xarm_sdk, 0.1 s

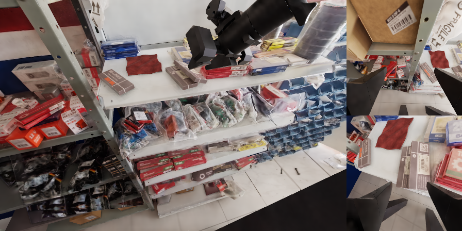R 364 -77 63, 51 42 -75, 31 -91 -29, 62. L 348 308 292, 77 -1 -63, 0 -100 1, 86. Camera 46 79 232, 68 -17 -71, -25 -97 0
right.set_servo_cartesian([363.7, -77.3, 63.4, -158.9, -36.4, 6.0])
right.set_gripper_position(608)
left.set_servo_cartesian([348.0, 308.4, 292.3, 178.9, -50.6, 1.0])
left.set_gripper_position(850)

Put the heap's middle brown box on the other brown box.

right.set_servo_cartesian([362.7, -100.4, 64.7, -155.5, -35.6, 2.5])
right.set_gripper_position(615)
left.set_servo_cartesian([347.9, 308.6, 292.1, 178.9, -50.6, 1.0])
